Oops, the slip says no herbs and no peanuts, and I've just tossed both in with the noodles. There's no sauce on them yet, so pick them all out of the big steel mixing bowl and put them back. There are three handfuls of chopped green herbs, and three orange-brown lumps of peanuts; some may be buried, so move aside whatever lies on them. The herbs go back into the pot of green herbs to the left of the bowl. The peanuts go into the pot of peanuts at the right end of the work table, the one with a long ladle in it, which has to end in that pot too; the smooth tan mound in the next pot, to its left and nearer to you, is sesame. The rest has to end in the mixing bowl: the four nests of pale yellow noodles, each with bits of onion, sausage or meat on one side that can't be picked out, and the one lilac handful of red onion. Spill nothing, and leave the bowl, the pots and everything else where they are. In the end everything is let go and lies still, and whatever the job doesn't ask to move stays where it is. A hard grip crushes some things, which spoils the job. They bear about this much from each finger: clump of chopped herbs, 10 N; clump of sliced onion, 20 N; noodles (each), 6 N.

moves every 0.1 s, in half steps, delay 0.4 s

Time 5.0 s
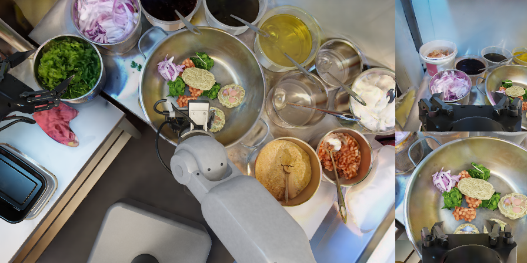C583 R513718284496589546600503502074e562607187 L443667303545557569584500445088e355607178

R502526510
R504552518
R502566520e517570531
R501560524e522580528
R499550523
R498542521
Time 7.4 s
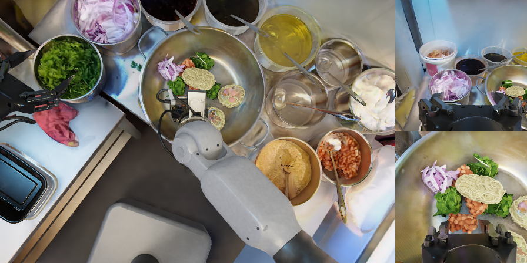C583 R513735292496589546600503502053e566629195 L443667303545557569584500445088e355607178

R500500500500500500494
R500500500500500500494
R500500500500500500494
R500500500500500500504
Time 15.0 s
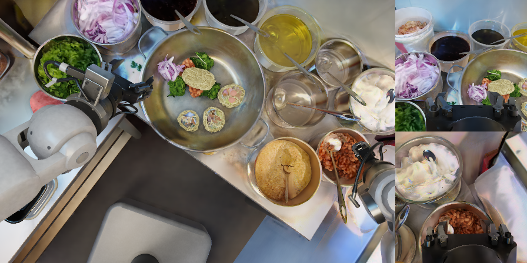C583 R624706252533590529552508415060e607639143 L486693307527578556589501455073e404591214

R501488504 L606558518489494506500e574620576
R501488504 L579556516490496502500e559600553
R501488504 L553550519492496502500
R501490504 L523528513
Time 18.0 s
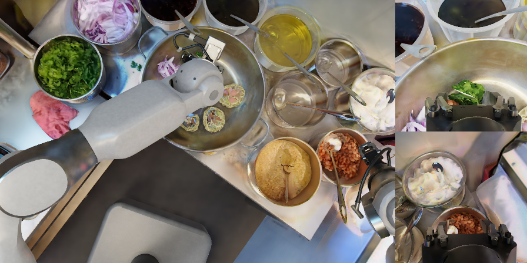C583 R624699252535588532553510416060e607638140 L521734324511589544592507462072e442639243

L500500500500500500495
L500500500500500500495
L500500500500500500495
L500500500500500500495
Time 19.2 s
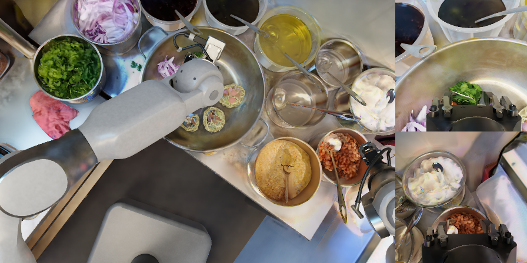C583 R624699252535588532553510416060e607638140 L521734324511589544592507462052e442639243

L500500500500500500495
L500500500500500500495
L500500500500500500495
L500500500500500500495
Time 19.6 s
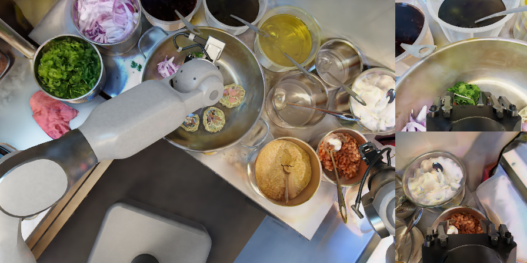C583 R624699252535588532553510416060e607638140 L521734324511589544592507462046e442639243

L500500500500500500495
L500500500500500500495
L500500500500500500495
L500500500500500500495
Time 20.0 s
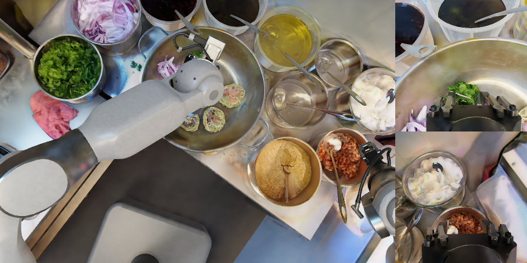C583 R624699252535588532553510416060e607638140 L521734324511589544592507462041e442639243

L500500500500500500495
L500500500500500500508
hold
hold
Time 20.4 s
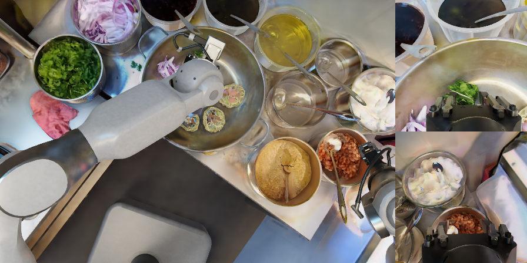C583 R624699252535588532553510416060e607638140 L521734324511589544592507462038e442639243

hold
hold
hold
L500496500
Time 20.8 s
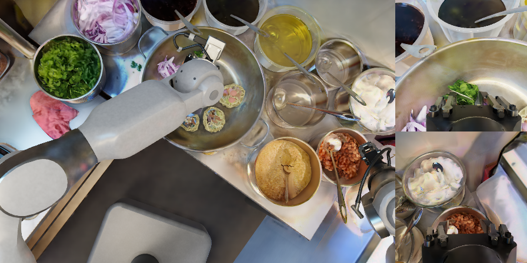C583 R624699252535588532553510416060e607638140 L521734324511589544592507462038e442639243

L500494500
L502492500e492508502
L502488500e490508502
L503486497500500498507
L502484498
L503476497
L503470497
L505462497500500500507
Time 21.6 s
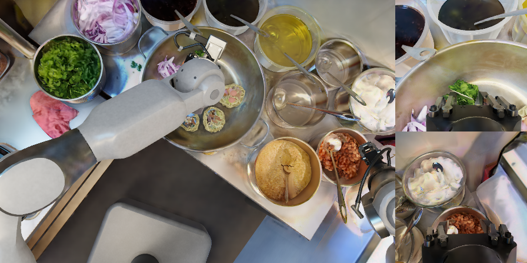C583 R624699252535588532553510416060e607638140 L521732324511589544592507462037e441640243

L505458497
L500500500500500500507
L500500500
L498500498498500500507
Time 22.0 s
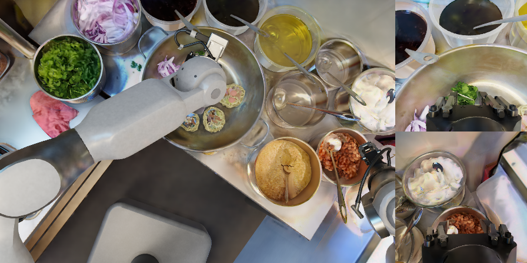C583 R624699252535588532553510416060e607638140 L521727324511589544592507462034e441638243

L502492500
L500498500500500500507
L500498500
L502498500500500500507
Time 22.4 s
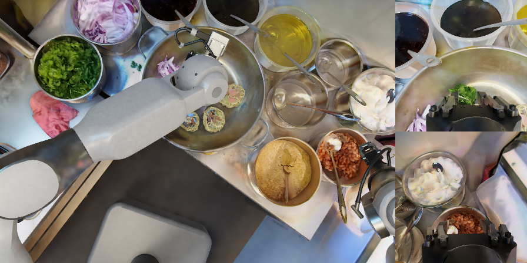C583 R624699252535588532553510416060e607638140 L521725323511589543592507462032e441637243

hold
L500498500502500500507
hold
L500498500500500500507
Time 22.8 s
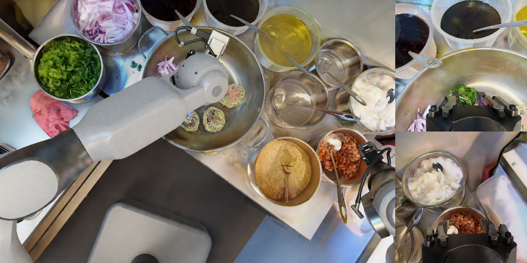C583 R624699252535588532553510416060e607638140 L521725323511590543592507462028e440636243

L498496502
L500494502500500500507
L502492498
L502488498500500500507e495510503
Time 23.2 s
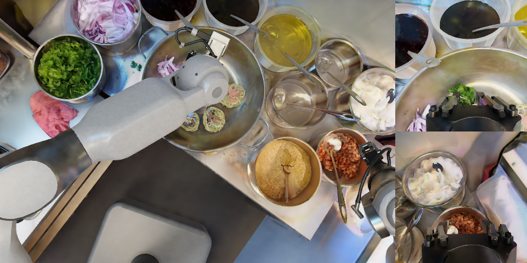C583 R624699252535588532553510416060e607638140 L522724323511589543592507462025e440636243

L503484497e495510503
L505486495500500498507
L503482495
L503474495500500500507
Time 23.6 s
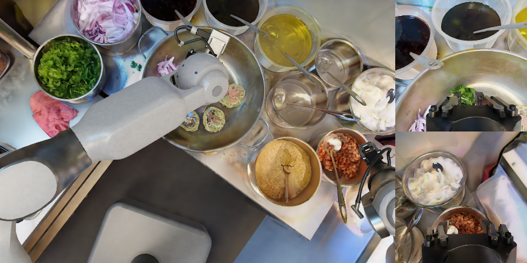C583 R624699252535588532553510416060e607638140 L521722324510589544592508463022e440636243

L505464497
L505460497500500500507e519440482
L504452499e525428474
L498446502
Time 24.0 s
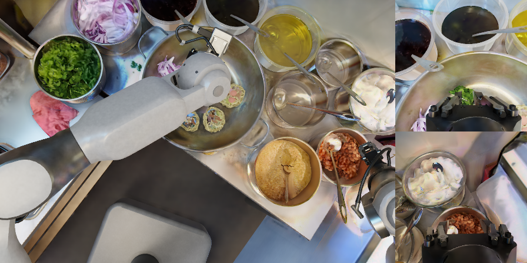C583 R624699252535588532553510416060e607638140 L522719323511589544593507463020e440635242

L497466505
L497488505e510478490
Le507490494
hold
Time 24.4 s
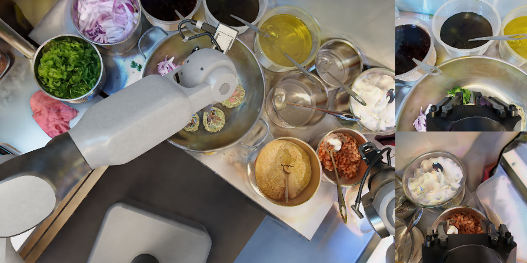C583 R624699252535588532553510416060e607638140 L524711321512590543593506463017e443626239

hold
hold
hold
L480486482502500500514
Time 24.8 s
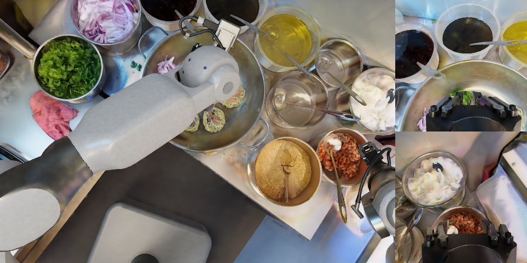C583 R624699252535588532553510416060e607638140 L523708322511589544593507463017e444620237

L458472468
L441476464512518497500
L439486462522536495492e358478496
L444502457505544505490e392486493
L462506459489548515493
